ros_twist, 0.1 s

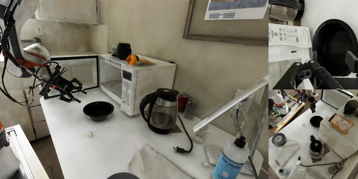R 381 161 140, 61 -55 -57, -55 22 -80, 56. Camera 69 -478 483, 70 60 -39, 67 -74 7

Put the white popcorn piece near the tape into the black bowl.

twist: {linear: {x: -0.016, y: -0.079, z: -0.011}, angular: {x: 0.48, y: 0.17, z: -0.52}}
gripper: {position: 0.056}
